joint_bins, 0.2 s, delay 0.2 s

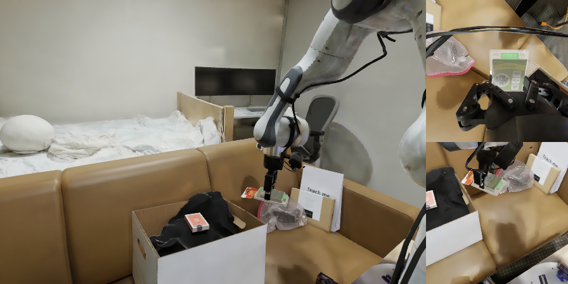R joints -27 30 9 -128 0 153 -50, 504 -151 308, -4 8 -100, -54 84 9, 80. Camera -13 453 742, 81 -52 -28, -54 -84 2

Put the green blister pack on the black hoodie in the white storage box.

138 127 129 130 131 123 144 113
